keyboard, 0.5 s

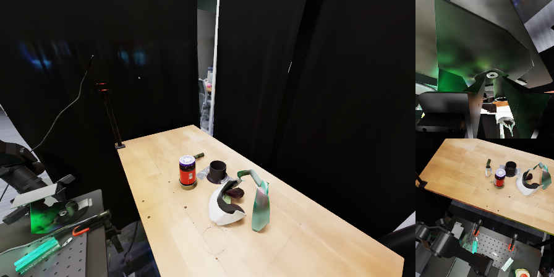R -525 500 349, 52 85 -10, 21 -1 98, 28. Camera 501, 1 47 88, 100 -3 0

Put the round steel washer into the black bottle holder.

> f4 x1
